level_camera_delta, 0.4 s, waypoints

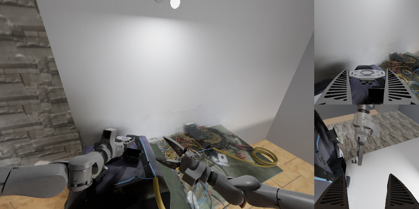R 24 469 494, -84 -16 52, 28 -95 16, 118. L -184 476 581, 15 37 92, 98 3 -18, 101. Base. Camera 969, 0 41 91, 100 -1 0

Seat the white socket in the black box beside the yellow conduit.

R500500500500500500502 L542520466523503492495 B500500500
